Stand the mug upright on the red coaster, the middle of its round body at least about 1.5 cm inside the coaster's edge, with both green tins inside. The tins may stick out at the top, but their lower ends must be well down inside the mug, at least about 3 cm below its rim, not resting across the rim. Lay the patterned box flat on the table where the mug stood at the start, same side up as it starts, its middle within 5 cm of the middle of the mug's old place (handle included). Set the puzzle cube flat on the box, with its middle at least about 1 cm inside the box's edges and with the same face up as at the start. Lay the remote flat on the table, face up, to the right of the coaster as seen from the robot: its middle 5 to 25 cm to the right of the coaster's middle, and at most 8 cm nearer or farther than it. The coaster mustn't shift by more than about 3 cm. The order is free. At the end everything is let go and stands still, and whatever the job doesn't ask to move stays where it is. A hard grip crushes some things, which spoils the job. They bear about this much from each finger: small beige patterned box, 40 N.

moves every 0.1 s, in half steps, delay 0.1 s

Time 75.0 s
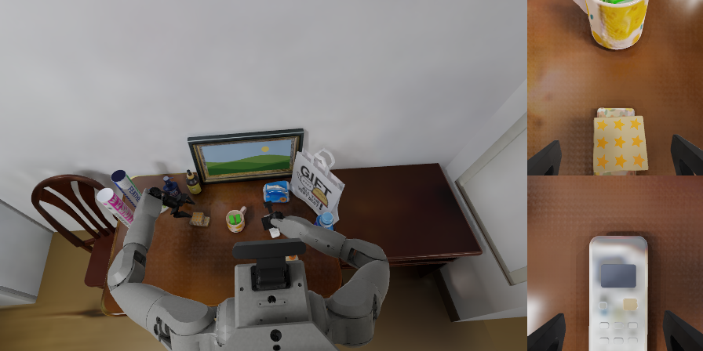C557 R503855406487591539594499533065e602792330 L401834414575566493490500401073e369772313

R504458504
R501482499e511480515
R500496497e506484513
hold
R501492507
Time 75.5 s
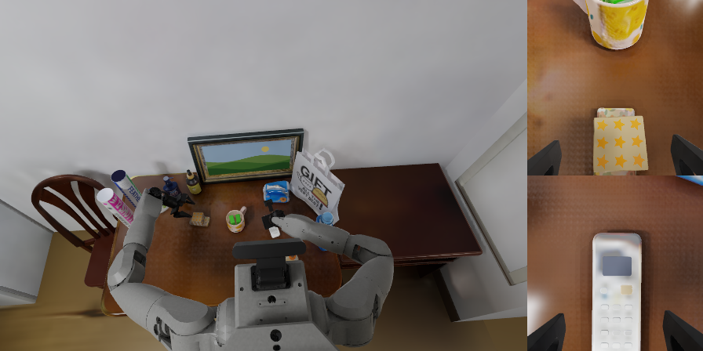C557 R504850406487591539594499533065e605788332 L401834414575566493490500401073e369772313

R500496503
hold
hold
hold
hold
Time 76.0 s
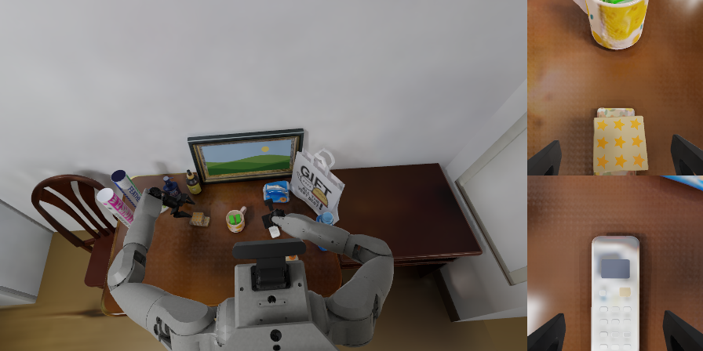C557 R504849406487591539595500533065e605788333 L401834414575566493490500401073e369772313

hold
hold
hold
hold
hold
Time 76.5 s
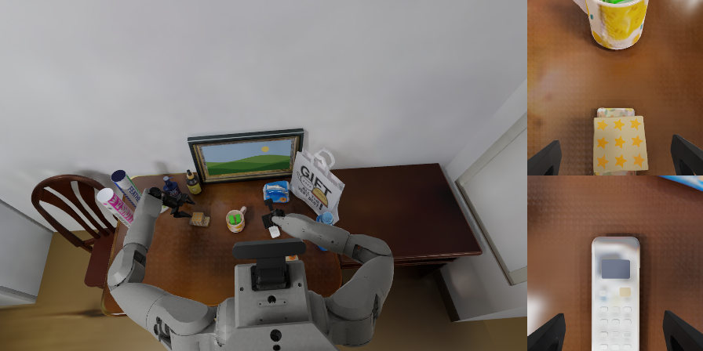C557 R504849406487591540595500533065e605788333 L401834414575566493490500401073e369772313

hold
hold
hold
hold
hold
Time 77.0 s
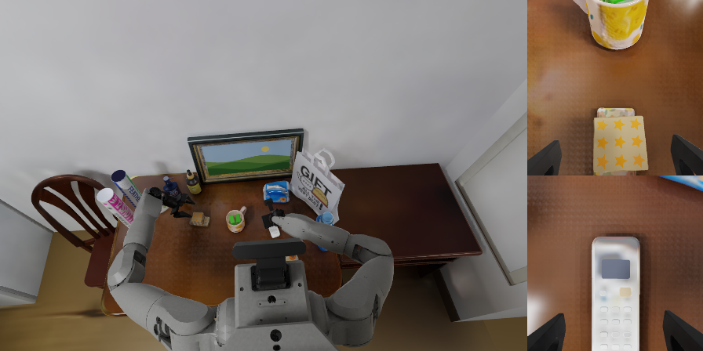C557 R504849406487591540595500533065e605788333 L401834414575566493490500401073e369772313

done
